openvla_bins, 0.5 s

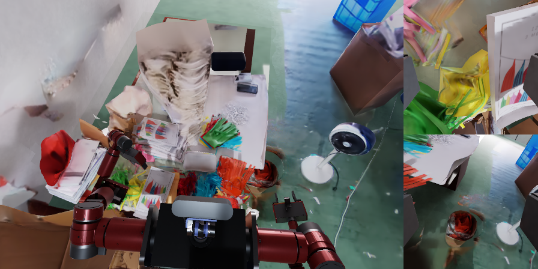R 446 327 1215, 6 -59 80, 96 -17 -20, 78. L -361 172 1308, 22 61 76, 84 27 -47, 78. Camera 1354, 2 -53 -85

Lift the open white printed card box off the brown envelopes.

128 128 128 128 128 128 254 148 117 126 114 188 110 254
